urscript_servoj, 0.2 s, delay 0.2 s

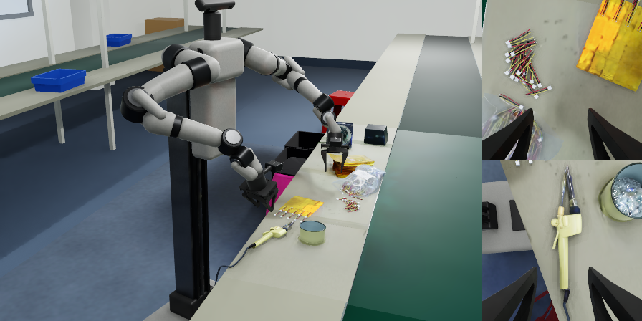R joints 6 80 -19 -138 3 29 -51, 367 -188 124, 3 41 -91, 100 -9 -1, 49. L joints 21 79 4 -136 17 37 -45, 397 245 115, 18 -38 -91, -91 -42 -1, 53. Torso joints 708. Base. Camera 1158 -1454 818, -54 77 -34, 82 57 0
servoj([0.1018, 1.4013, -0.3233, -2.4069, 0.0532, 0.4995, -0.8915]) # right
rq_move(116) # right
servoj([0.3653, 1.3757, 0.0765, -2.3727, 0.2903, 0.6468, -0.7774]) # left
rq_move(106) # left
set_torso([0.708])
set_base([0.000, 0.000, 0.0000])

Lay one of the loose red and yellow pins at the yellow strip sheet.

rq_move(114) # right
rq_move(111) # left
set_base([0.003, 0.000, -0.0011])
